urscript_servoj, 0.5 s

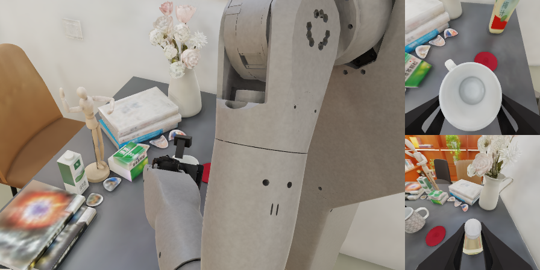R joints 36 -41 10 122 -27 -8 -3, 393 -207 207, 84 40 -38, 43 -90 0, 30. L joints -23 31 -21 -112 -4 29 33, 340 91 88, 36 -60 -72, -85 -53 2, 77. Camera -267 593 906, 55 -52 -65, -68 -73 0
servoj([0.6231, -0.7191, 0.1710, 2.1250, -0.4738, -0.1399, -0.0526]) # right
rq_move(171) # right
servoj([-0.3938, 0.5433, -0.3710, -1.9538, -0.0771, 0.5071, 0.5743]) # left
rq_move(37) # left

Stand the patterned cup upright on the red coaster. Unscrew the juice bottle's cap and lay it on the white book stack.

rq_move(255) # right
servoj([-0.2600, 0.6545, -0.4511, -1.9044, -0.0943, 0.3901, 0.7534]) # left
rq_move(153) # left
